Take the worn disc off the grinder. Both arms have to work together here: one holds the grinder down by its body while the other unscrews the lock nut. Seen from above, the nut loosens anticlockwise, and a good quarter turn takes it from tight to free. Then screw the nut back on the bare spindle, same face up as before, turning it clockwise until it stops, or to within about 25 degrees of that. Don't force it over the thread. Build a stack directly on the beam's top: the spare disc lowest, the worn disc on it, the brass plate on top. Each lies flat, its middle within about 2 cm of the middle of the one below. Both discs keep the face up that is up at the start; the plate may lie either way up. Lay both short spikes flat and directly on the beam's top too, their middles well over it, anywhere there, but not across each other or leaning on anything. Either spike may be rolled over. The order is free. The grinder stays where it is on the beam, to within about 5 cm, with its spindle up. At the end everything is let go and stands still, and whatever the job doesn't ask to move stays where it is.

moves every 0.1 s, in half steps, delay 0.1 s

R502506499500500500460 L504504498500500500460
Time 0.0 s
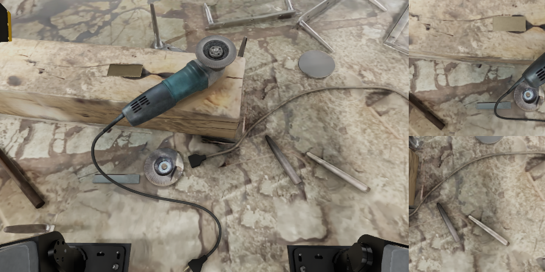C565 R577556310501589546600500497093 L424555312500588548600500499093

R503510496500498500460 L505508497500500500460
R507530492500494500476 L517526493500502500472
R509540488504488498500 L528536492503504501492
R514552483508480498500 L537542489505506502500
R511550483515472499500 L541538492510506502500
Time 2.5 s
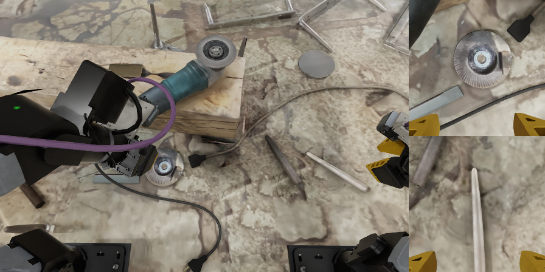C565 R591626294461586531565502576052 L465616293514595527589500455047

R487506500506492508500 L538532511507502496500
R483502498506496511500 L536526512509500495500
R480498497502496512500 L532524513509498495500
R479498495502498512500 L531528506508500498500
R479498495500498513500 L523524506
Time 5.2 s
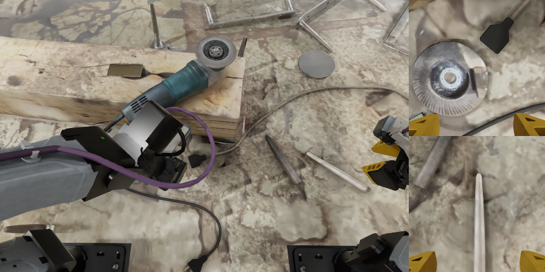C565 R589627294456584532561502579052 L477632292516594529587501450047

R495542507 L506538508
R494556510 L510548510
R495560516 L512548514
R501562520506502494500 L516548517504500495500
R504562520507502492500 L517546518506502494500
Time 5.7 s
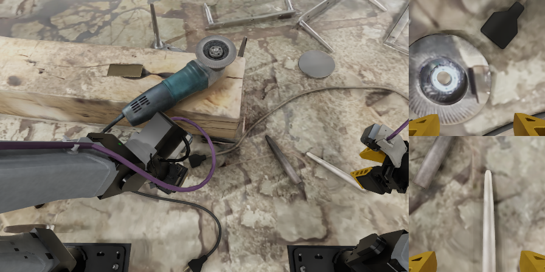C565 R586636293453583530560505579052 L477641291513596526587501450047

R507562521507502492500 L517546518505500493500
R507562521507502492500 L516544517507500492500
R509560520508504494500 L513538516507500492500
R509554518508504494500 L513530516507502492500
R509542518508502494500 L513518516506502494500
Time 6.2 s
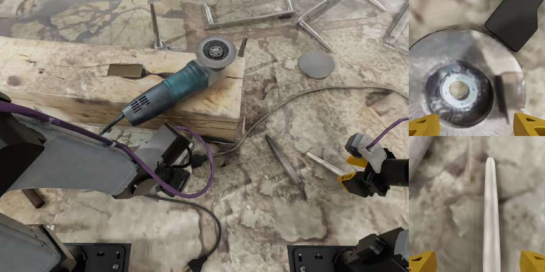C565 R585648294453583530561506579052 L477652292514596526587501450047

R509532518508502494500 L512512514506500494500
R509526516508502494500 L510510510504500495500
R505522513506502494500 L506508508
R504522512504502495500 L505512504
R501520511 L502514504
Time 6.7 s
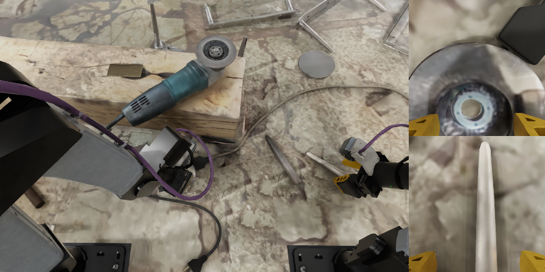C565 R586654295455584531561503579052 L478655293516595528587501450047

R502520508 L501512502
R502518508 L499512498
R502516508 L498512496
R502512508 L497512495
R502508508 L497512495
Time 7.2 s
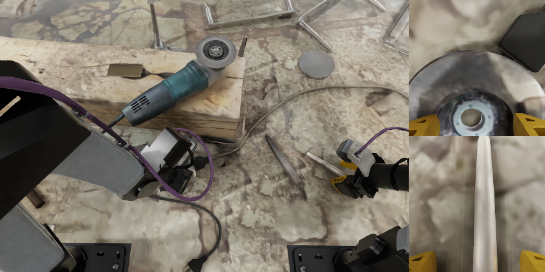C565 R586658295455584531561503579052 L479656294516594530587501451047

R501504506 L497510495
R501504506 L497510495
R498504505 L497510495
R498502505 L497510495
L497510495
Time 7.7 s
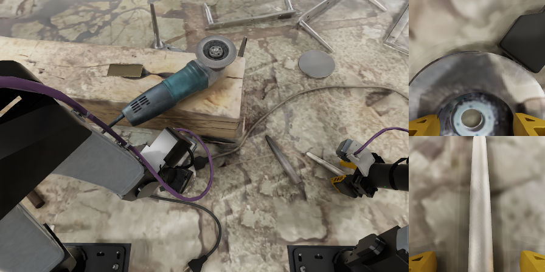C565 R587658295456584532561501579052 L479656295516594530587501451047

L497510495
L497510495
L497510495
L497510495
L497510495
L497510495
L497510495
R499500498500500500460 L497508495
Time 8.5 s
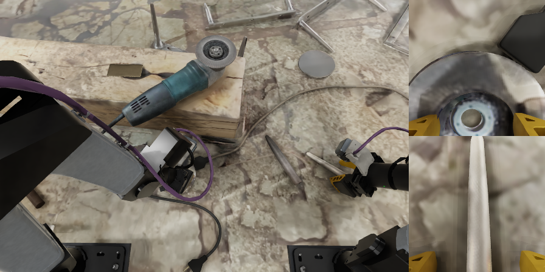C565 R587658296457584533562501579052 L479656295516594531587501451047

R499500498500500500460 L497504495
R500500500500500500468 L497496495
R499500498498500501485 L497488495
R499500498498500501486 L499474494
R499500498498500501486 L497462495
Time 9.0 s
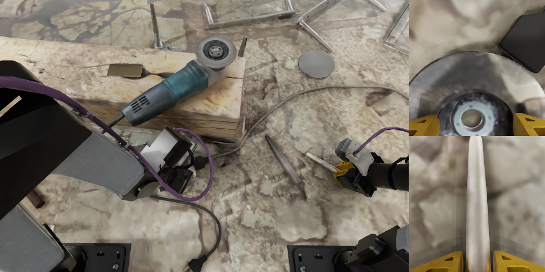C565 R586658296457584533562501579016 L479656294516594530587501451047

R499498498 L516454483
R500494500 L531454474
R500486500 L543478466494502501500
R500478500 L546496471
R499462498 L531514486496494502500
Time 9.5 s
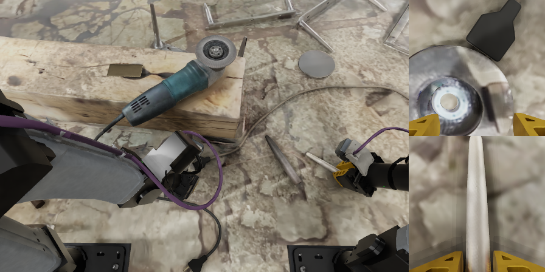C565 R586658296457584533562501579016 L484651290518594529585500448047

R500446500 L516528496497494504500
R498422508 L506528506499494503500
R491408514 L510516515504494498500
R474404519 L517506518506496494500
R461406521 L518504517506498494500
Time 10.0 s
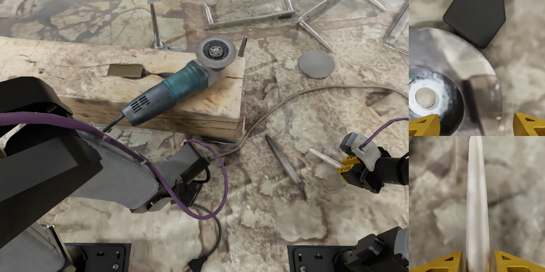C565 R585649297457584533561500579016 L485656287514595527586501449047

R461424516 L515504515
R458426516497504504490 L513502511
R459424520 L512500509
R458418527 L510500510
R458412532504506500490 L509500509
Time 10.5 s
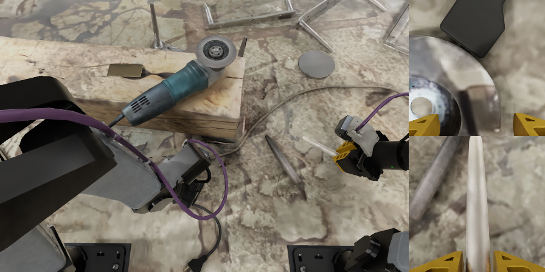C565 R576636300455584530559502581016 L486657288515595528587501450047

R461410537504506500490 L506500508
R465406544505506497490 L506498508
R467402552507506496490 L506498508
R467400552509508495490 L506498508
R467402549510508497490 L506498508
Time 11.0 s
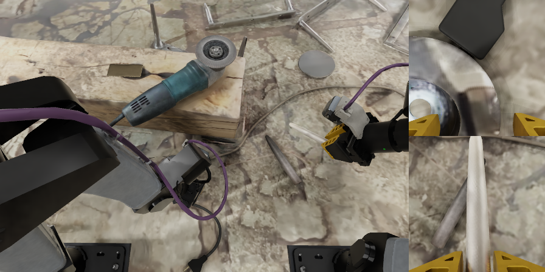C565 R565625304454584527558505582016 L486657288515595528587501450047

R463402549510508497490 L506498508
R460400553510508497490 L506498506
R466406550512506496490
R462404552514508497490
R460404553516508496490
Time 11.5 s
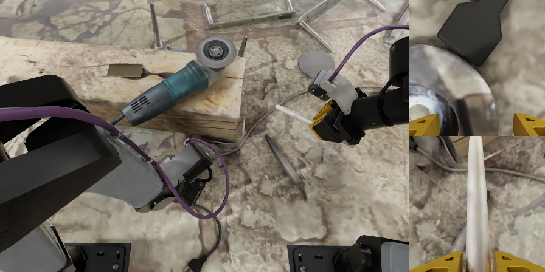C565 R555613310454585525557507582016 L487657288516594529587501450047

R467412549516506496490
R464408556519506497490
R460406558519508497490
R468420551519506497490
R463422554518506499490
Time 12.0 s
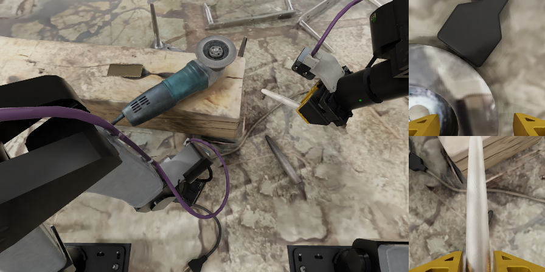C565 R546604314455586524557507582016 L487657288516594529587501450047

R460424558515508499490
R446420565515506499490
R439414572518504499490
R438418570518506499490
R439420569518508499490
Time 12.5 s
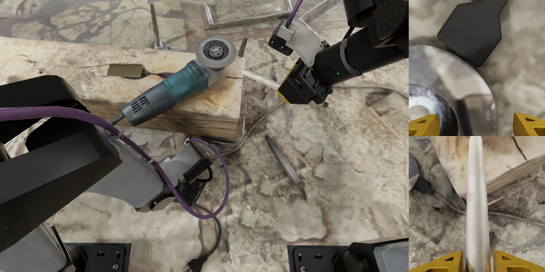C565 R534596321455586524556506583016 L487657289516594529587501450047

R437422568516508500490
R436422571517508502490
R434422572519506501490
R433424570520506503490
R431424571520506503490
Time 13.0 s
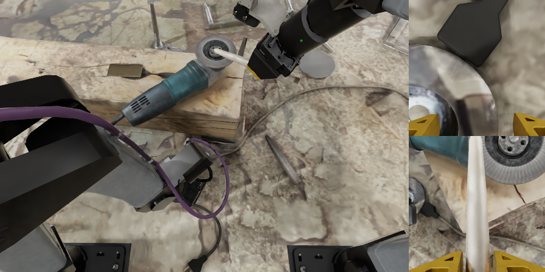C565 R520589329456587523555506583016 L487657289516594529587501450047

R431424571521506505490
R430426572523506506490
R429426570523506506490
R426428569524506507490
R425428572525506509490
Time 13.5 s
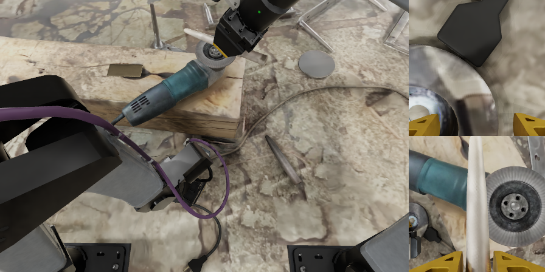C565 R505584337455586524554505584016 L487657289516594529587501450047

R425432572526506511490
R423434573526506511490
R423440573526506511490
R422444574526506511490
R424456570526506511490
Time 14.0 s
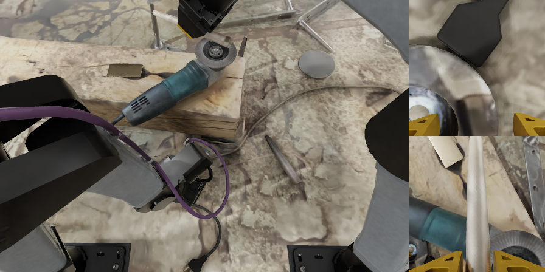C565 R490582346453584526553503585016 L487657289516594529587501450047

R424462570524506510490
R429476567524506510490
R431482566524506510490
R441496559523506508490
R444500560524506510490
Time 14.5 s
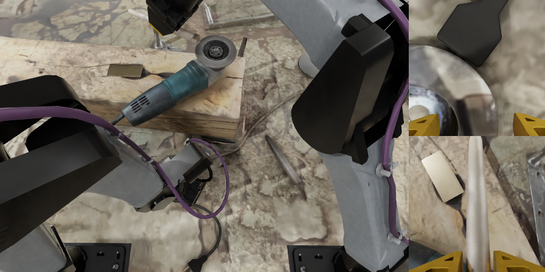C565 R475589354452584527553503585016 L487657289516594529587501450047

R452508558524506510490
R455510560524506510490
R457508564526506511490
R459506563526506511490
R466482559527506513490
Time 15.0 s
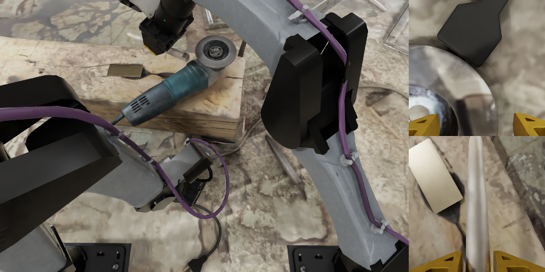C565 R470606355456587523553505585016 L487657289516594529587501450047

R468476555528504514490
R469472557528504514490
R472486554525504512490
R475492547521504509490
R478490544521504509490
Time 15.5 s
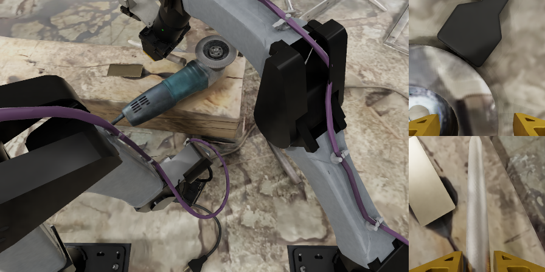C565 R468611358456586524553504585016 L487657289516594529587501450047

R482492542520504507490
R482494539517504507490
R484494538516504505490
R486492537516504505490
R487480534517504507490
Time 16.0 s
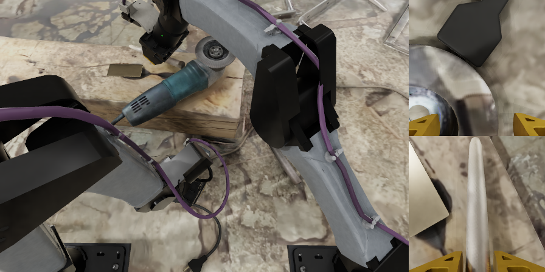C565 R466616359456587523553504585016 L487657289516594529587501450047

R488472533517504507490
R490472532516504505490
R489472531516504505490
R489472531516504505490
R489468531516504505490
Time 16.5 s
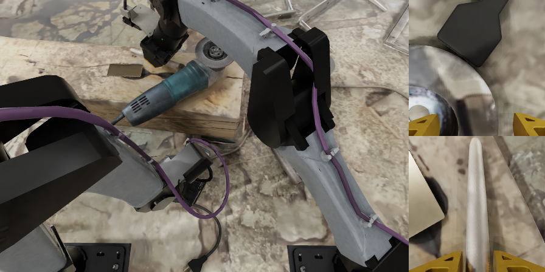C565 R466619359456587523553505585016 L487657289516594529587501450047

R489466531516504505490
R489468531516504505490
R489468531519504506490
R490468528516504505490
R489468526514502506490
